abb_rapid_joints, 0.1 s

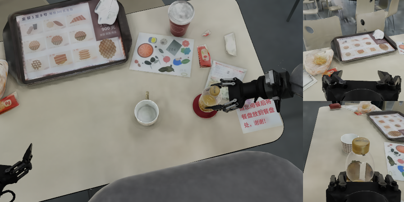R joints 25 11 -108 92 49 27 -39, 341 -246 88, 14 79 -60, 99 -17 1, 58. L joints 116 -69 -71 -137 -23 33 32, 298 320 219, 79 -24 -57, -29 -96 1, 89. Camera 109 -15 1088, 25 -5 -97, -21 -98 0
T_ROB_R: MoveAbsJ [25.4,10.5,-108.1,92.0,48.9,27.0,-38.9], vmax, fine, tool0;
T_ROB_R: g_MoveTo 58.0;
T_ROB_L: MoveAbsJ [116.2,-69.4,-71.0,-136.6,-23.4,32.5,32.3], vmax, fine, tool0;
T_ROB_L: g_MoveTo 89.4;

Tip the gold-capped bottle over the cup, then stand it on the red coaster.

T_ROB_R: MoveAbsJ [25.4,10.5,-108.1,92.1,48.9,26.9,-39.0], vmax, fine, tool0;
T_ROB_R: g_MoveTo 89.0;
